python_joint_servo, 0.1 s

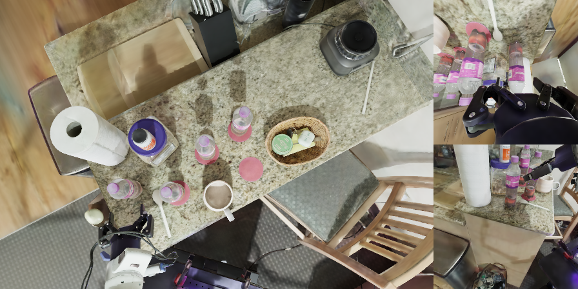R joints -13 -64 64 -158 94 150 -49, 377 319 174, 69 38 -61, -49 87 -2, 86. Camera 487 80 1079, 16 5 -99, 28 -96 0
arm.servo_j([-0.230, -1.120, 1.111, -2.750, 1.634, 2.623, -0.857])
arm.gripper.move(0.086)

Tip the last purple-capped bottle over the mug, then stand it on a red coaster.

arm.servo_j([-0.304, -1.063, 1.170, -2.681, 1.695, 2.632, -0.914])
arm.gripper.move(0.087)
